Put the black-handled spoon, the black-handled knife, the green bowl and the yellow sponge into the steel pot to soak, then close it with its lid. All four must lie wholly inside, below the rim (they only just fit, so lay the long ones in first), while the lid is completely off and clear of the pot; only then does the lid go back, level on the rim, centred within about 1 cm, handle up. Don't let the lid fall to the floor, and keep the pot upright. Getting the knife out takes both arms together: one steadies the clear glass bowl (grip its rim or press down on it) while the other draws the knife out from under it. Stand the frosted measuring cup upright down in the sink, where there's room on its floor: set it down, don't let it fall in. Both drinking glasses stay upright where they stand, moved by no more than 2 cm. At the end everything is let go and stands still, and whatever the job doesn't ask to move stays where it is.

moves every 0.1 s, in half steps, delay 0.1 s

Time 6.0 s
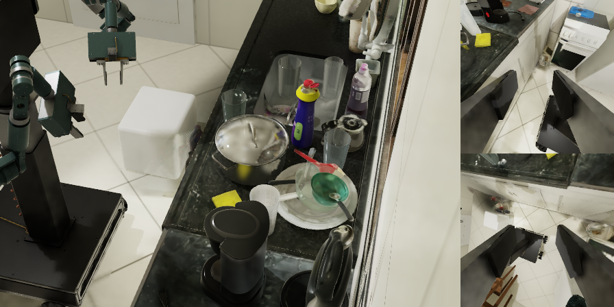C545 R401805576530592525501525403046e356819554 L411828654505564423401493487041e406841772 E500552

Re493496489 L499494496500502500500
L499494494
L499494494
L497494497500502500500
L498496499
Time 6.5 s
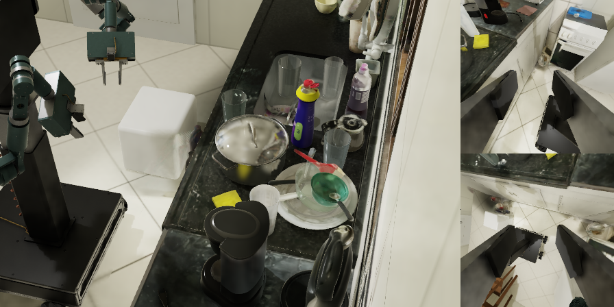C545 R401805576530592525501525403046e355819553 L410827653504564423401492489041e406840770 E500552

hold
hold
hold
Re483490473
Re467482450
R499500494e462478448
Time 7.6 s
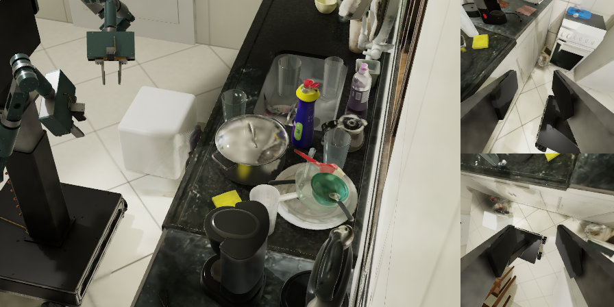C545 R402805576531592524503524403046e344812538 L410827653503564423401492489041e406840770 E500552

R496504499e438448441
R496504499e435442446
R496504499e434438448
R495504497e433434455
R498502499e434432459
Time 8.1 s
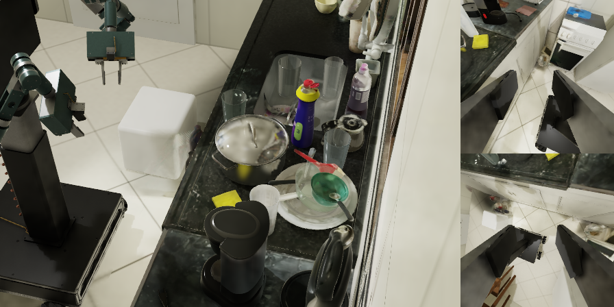C545 R401805577530592523503524403046e334801528 L410827653503564423401492489041e406840770 E500552

R497504497e434430465
R497502495e433426469
R497504495e434424473
R497504495e433420479
R499504494e432414484
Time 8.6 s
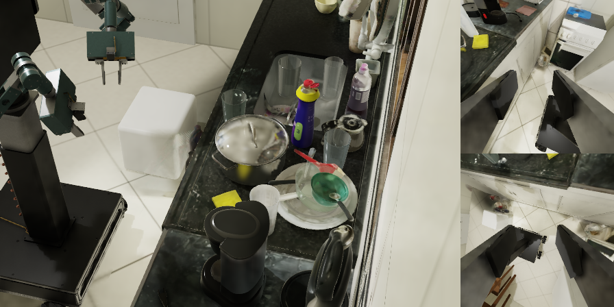C545 R401805577529593524503524403046e324789523 L410827653503564423401492489041e406840770 E500552

R498500492e429406489
R498502492e428400493
R500502490e428394499
R500502490e439408503
R499500488
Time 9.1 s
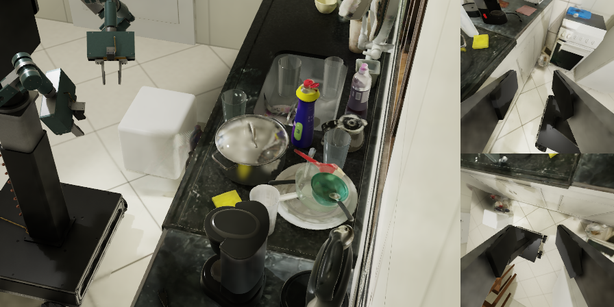C545 R401805578529593524503524403046e316777521 L410827653504564423401492489041e406840770 E500552

R501500485
R502502491e464448503
R500500492e464448503
R501500487
R501500487
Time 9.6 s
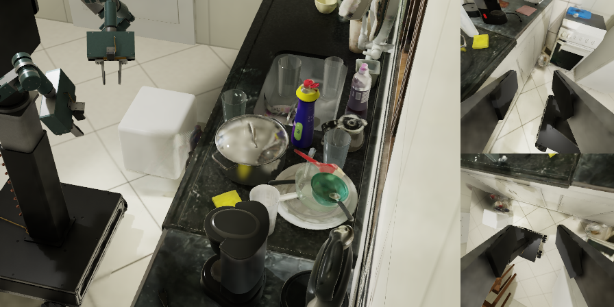C545 R401805578529593524503524403046e312771521 L410827653504564423401492489041e406840770 E500552

R501500487
R500500492
R498504492
R499506494
R500504498
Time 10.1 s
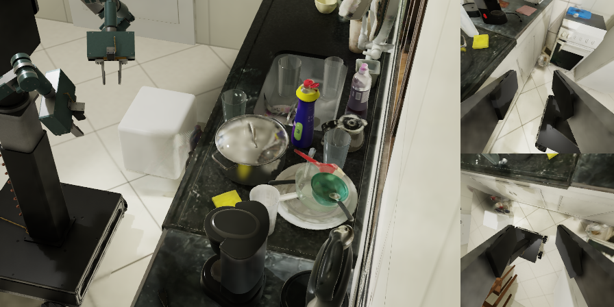C545 R401805577530592524502525403046e310769521 L410827653504564423401492489041e406840770 E500552

hold
B505498500
B510497499
B514495499
B517494499
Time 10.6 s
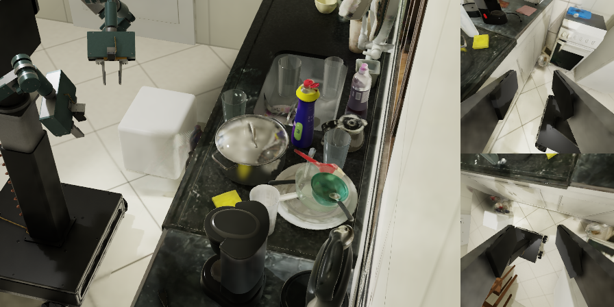C545 R402805576529592524502525403046e311769521 L411827653504564423401492489041e407840770 E500552

B518494499
B518494499
B518494499
B518494499
B518493499
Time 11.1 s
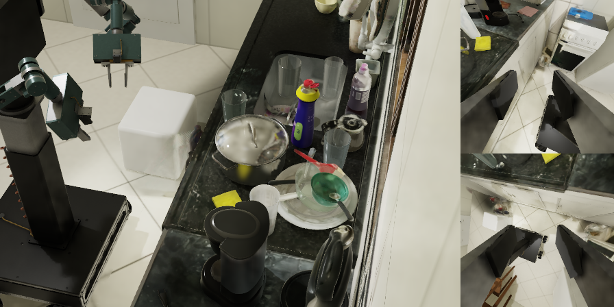C545 R407805573530592524502525403046e316769518 L416827649503564423401492489041e412840766 E500552

B519493499
B519493499
B519494499
B518494499
B518494499
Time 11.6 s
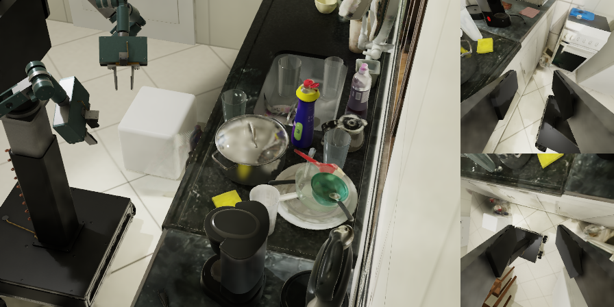C545 R412805569530592524501525403046e321769514 L421827646503564423401492489041e418840763 E500552

B518494499
B518493499
B518493499
B518493499
B518494499
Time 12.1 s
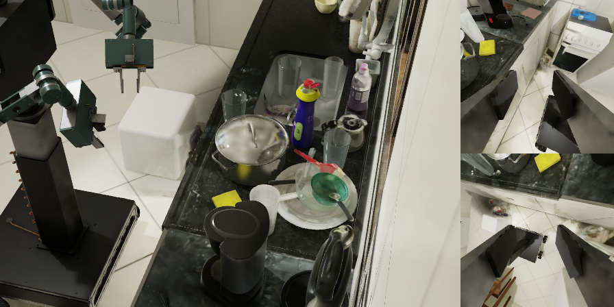C545 R417805566530592524501525403046e325769511 L426827642503564423401492490041e423840759 E500552

B518494499
B518494499
B518494499
B518494499
B518493499
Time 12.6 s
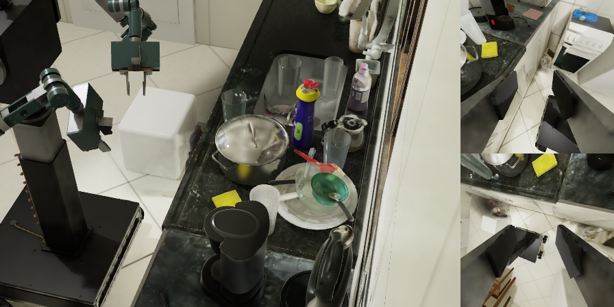C545 R422805562530592524501525403046e330769508 L431827639503564423401492490041e428840756 E500552

B518493499
B519493499
B519494499
B519494498
B518494499
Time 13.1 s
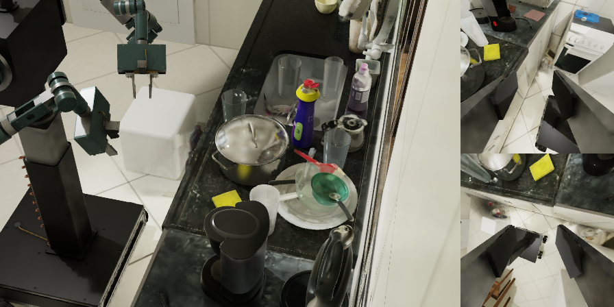C545 R427805559530592524501525403046e335769504 L436827635503564423401492490041e434840752 E500552

B518494499
B518493499
B518493499
B518493499
B518494499
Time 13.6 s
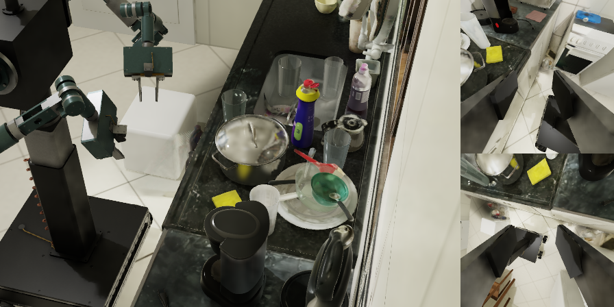C545 R432805555530592524501525403046e340769501 L442827631503564423401492490041e439840748 E500552

B518494499
B518494499
B518494499
B518494499
B518494499
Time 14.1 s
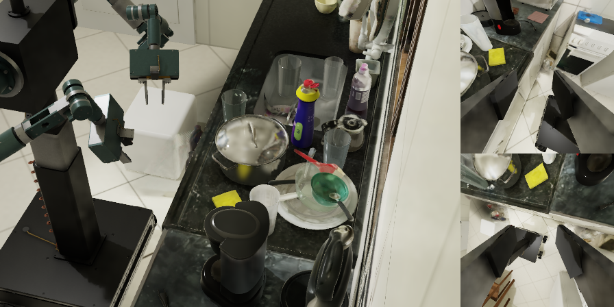C545 R437805551530592524500525403046e345769497 L447827628502564423401492491041e445840745 E500552

B518493499
B518493499
B519493499
B519494499
B519494498
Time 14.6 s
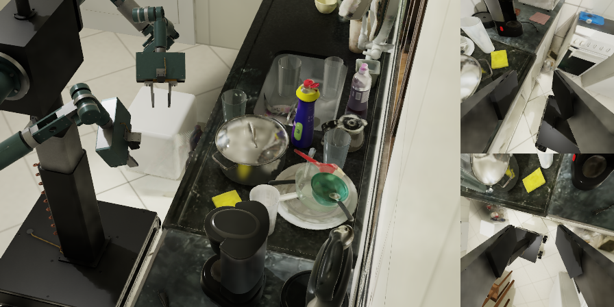C545 R442805548530592524500525403046e350769494 L452827624502564423401492491041e450840741 E500552

B518494499
B518494499
B518493499
B518493499
B518493499
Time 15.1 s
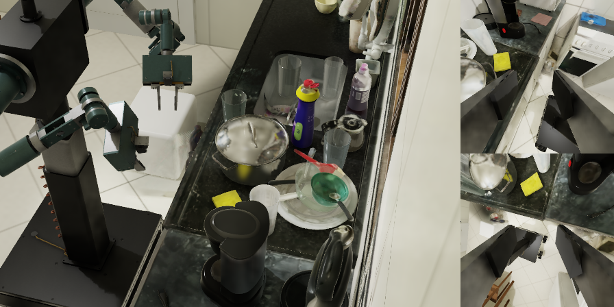C545 R447805544530592524500525403046e355769491 L457827620502564423401492491041e455840738 E500552

B518494499
B518494499
B518494499
B518494499
B518494499
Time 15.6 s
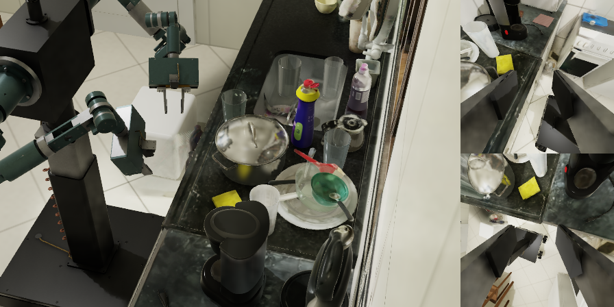C545 R452805541530592523500525403046e359769487 L462827617502564423401492491041e461840734 E500552

B518494499
B518493499
B518493499
B519493499
B519494498
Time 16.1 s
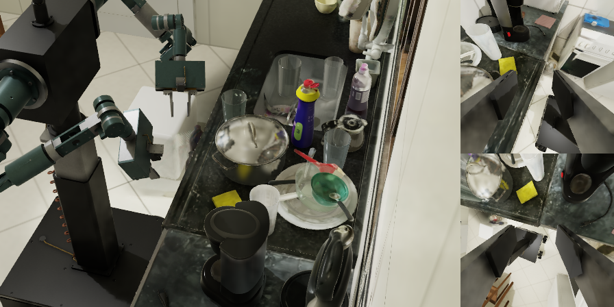C545 R457805537530592523499525403046e364769484 L467827613502564423401492491041e466840730 E500552

B519494498
B518494499
B518494499
B518493499
B518493499
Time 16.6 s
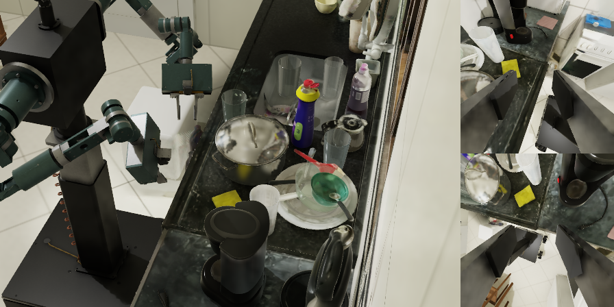C545 R462805533530592523499525403046e369769480 L472827609501564423401492492041e472840726 E500552

B518493499
B518494499
B518494499
B518494499
B518494499
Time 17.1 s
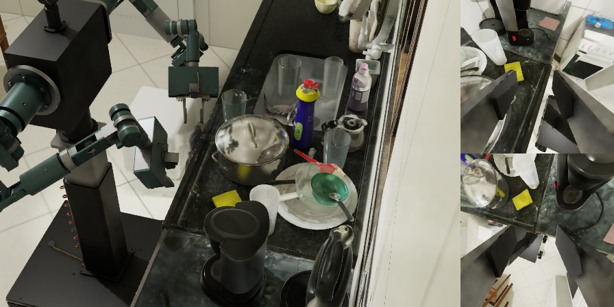C545 R466805530530592523499525403046e374769477 L477827606501564423401492492041e477840723 E500552

B518494499
B518494499
B518493499
B518493499
B519493499
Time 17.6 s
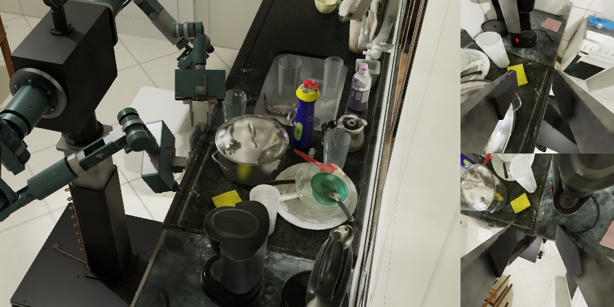C545 R471805526530592523499525403046e379769473 L482827602501564423401492492041e482840719 E500552

B519494499
B519494499
B518494498
B518494499
B518494499
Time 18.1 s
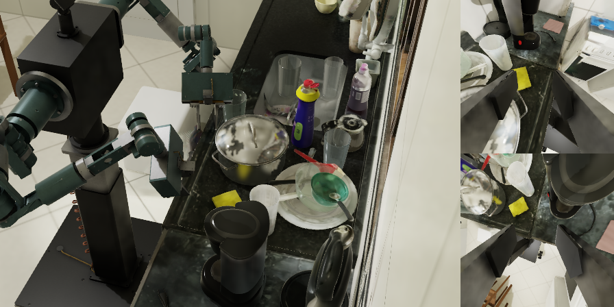C545 R476805522530592523499525403046e384769470 L488827598501564423401492492041e488840715 E500552

B518494499
B518493499
B518493499
B518493499
B518494499
